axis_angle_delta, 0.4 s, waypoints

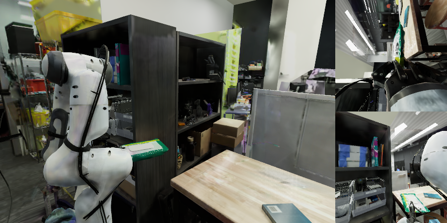R 303 108 178, 51 -86 1, 3 0 -100, 26. Camera -369 -431 580, 89 40 -23, 41 -91 0

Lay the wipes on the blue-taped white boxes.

position: -7.9 9.4 9.4; rotation: -0.38 -0.32 0.87 11.9; gripper: 0.0
